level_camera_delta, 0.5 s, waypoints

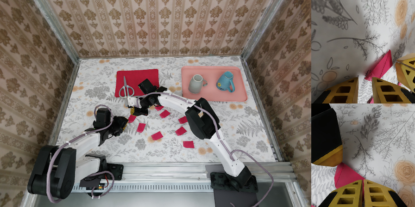R -147 821 414, -73 66 -16, -22 -1 97, 0. L -184 835 358, 41 75 52, 45 -67 59, 14. Camera 851, -2 87 50, 100 2 0

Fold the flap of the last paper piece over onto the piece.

R505523495497500497500 L504499510500496502501
